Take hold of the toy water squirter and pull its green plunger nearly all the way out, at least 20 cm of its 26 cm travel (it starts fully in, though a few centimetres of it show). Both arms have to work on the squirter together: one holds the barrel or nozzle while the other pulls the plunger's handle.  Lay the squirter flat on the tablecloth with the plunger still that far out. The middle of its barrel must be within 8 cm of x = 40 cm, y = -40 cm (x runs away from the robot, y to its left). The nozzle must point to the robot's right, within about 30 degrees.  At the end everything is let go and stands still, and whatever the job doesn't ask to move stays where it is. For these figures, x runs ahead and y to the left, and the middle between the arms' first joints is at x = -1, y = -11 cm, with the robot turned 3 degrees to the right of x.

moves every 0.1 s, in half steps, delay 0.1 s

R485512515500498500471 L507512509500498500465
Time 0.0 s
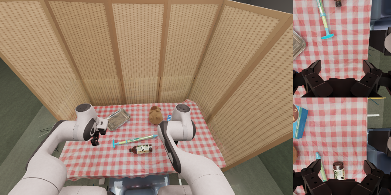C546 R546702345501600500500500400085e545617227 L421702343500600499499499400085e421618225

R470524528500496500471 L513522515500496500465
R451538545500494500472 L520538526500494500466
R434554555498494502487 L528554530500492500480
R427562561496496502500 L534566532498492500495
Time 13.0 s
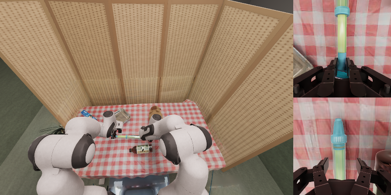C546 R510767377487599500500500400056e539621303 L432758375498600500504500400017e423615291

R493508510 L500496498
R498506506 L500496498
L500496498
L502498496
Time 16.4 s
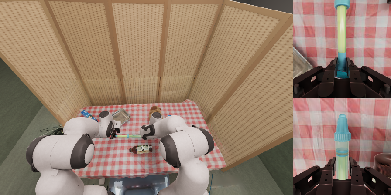C546 R514762378493600501502501400024e539619298 L432757375507600501503500400017e422615291

R595498493497506490490 L496520500500502494490
R603504493497506490490 L496524502500502494490
R609506496499506492490 L496526502500502494490
R598504497499504492490 L496526502500502494490
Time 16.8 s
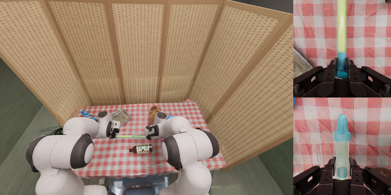C546 R526762376496600501500501400024e541617296 L432758375509600501501501400017e422615291

R604504497499504492490 L494526504500502494490
R606502498501506492490 L494526506500502494490
R596502499500504494490 L493524508500502494490
R602502497500506494490 L495524508
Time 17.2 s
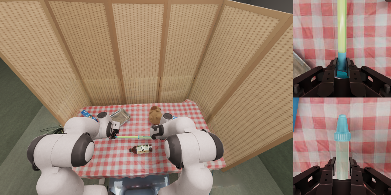C546 R538762375497600500499500400024e544617295 L432759375510599500500500400017e421616292

R604502497500506494490 L495522510
R596502499500506494490 L495522510
R588510498502506496490 L495528512500502496490
R576516499502504496490 L495534512
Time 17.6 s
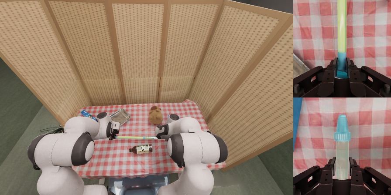C546 R550763373498600500497500400024e547617295 L432760374511599500499500400017e421616293

R564520501502504496490 L495538512
R556524504 L495540512
R547524509 L495538512
R541524511 L495536514
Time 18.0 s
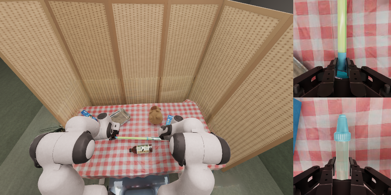C546 R558764371498600500496500400024e549617295 L432762374511599500497500400017e421617295

R533526514 L495536514
R527528514 L497536514
R523532516 L497538514
R521534516 L497540514
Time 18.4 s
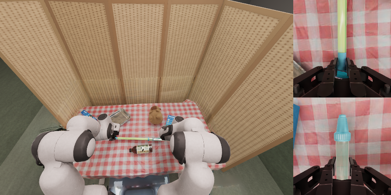C546 R560766371499600500496500400024e550617296 L431764374511599500497501400017e421618297

R521532516 L497542514
R521528514 L495542512
R521524514 L495542512
R519520513 L495540510
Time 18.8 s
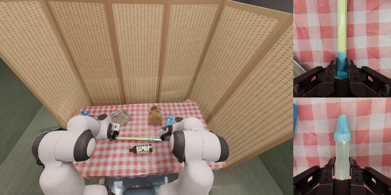C546 R560768371499600501496501400024e550618298 L432765375511599501497501400017e421618297

R519520515 L495540510
R519518515 L495540510
R519518515 L495540510
R515514513 L495540510
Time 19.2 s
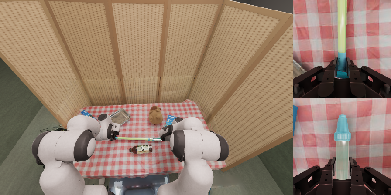C546 R561769371499600501496501400024e550619298 L432765375511599501497501400017e421618297

R509510513 L495540510
R503504508 L495540508
R500504502 L496538504
R496504498 L498538500
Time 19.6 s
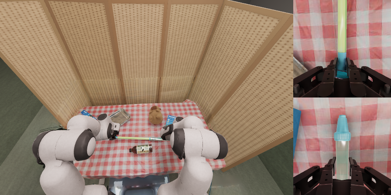C546 R563770373499600501496501400024e551620301 L431765376511599502498502400017e421618298

R500500500500500500490 L500500500500500500490
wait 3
L500508500
R498502500 L500518500
R498504500 L500522500
R498504498 L500526498
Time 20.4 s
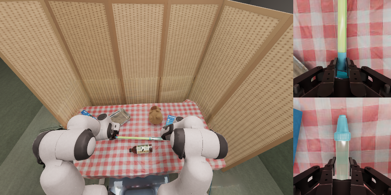C546 R563770374499600501496501400024e551620301 L431765377511599502498503400017e421618298

R498504498500500500532 L500526498500500500533
R498504498500500500532 L500526498498500500533
R498504498498500500532 L500526496498500500533
R496502498498500500524 L500522498498500500525
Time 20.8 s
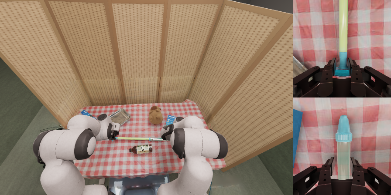C546 R563771374499600501496501400038e552620301 L431766376511599502498502400031e420619299

R494496500500498500512 L500510502500500500513
R492492501 L502500506
R492490499 L502494506
R494490500 L502494506
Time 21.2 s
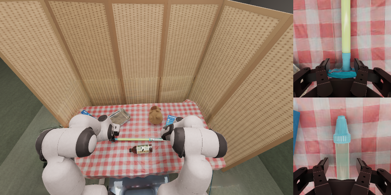C546 R563772374499600501496501400056e552621302 L431769376511599502498502400050e420620301

R496490498 L500496502
R498490498
R498492496 L500498496
R498492496 L500498496
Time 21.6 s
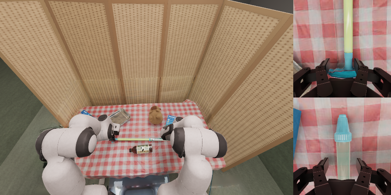C546 R563771374499600501496501400056e552621302 L431768377511599502498502400050e420620301

R498494494 L500498496
R499474492 L502478496
R501456490 L502456496
R501418490498500500529 L502416496500500500535
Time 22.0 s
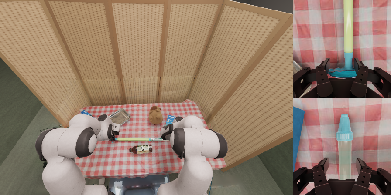C546 R563770375500600502497502400056e551620300 L431768377511599502498503400050e420619300

R501388488498500500529 L502380494500500500535
R503366488498502500528 L500354494500500500534
R503356486498502500516 L501342490500498500522
R503368486 L499356488500498502511
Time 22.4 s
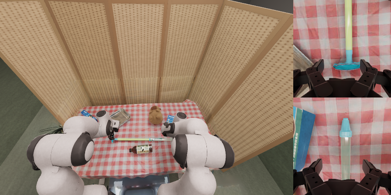C546 R563755375499600502497502400083e550615290 L431754378512599502497503400079e421615291

R501386486 L499374486
R501430490 L499420486
R502466494 L497460486498496502500
R502496496 L497488488496496502500
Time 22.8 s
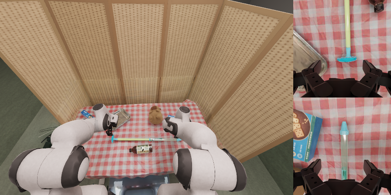C546 R563738374500600503497503400085e548611275 L432736378512599504496504400085e422611277

R502510496 L497502488496494502500
R502512496 L497504488496496502500
R502512498 L499504490496496502500
R502510500 L499504490496496502500
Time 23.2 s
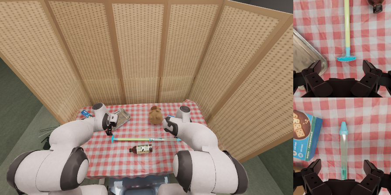C546 R563737373500600502497502400085e548610274 L431735378513599503496504400085e423611275

R502510502 L499502492
R502506504 L498502496
R502502506
R501498508
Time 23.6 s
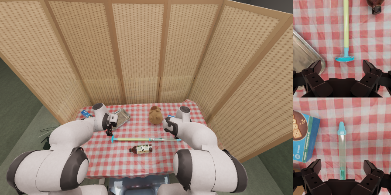C546 R563738373499600501496501400085e548611275 L432736377513599502498502400085e423611275

R501496508
R500496506
hold
hold
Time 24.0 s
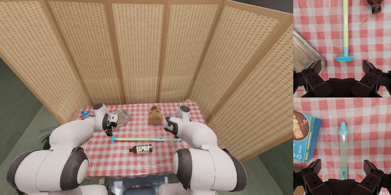C546 R563738374500600501496501400085e548611275 L431736377512599502498502400085e423611275

hold
hold
hold
hold
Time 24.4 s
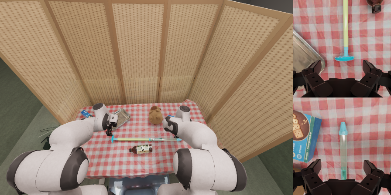C546 R563738374499600501497501400085e548611275 L431736377512599502498502400085e423611275

hold
hold
hold
hold
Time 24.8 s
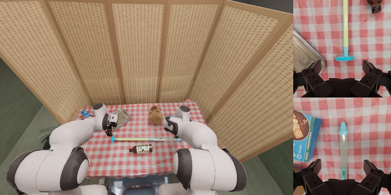C546 R563738374499600501497501400085e548611275 L431736377512599502498502400085e423611275

hold
hold
hold
hold
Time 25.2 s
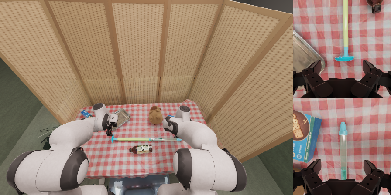C546 R563738374499600501497501400085e548611275 L431736377512599502498502400085e423611275

done
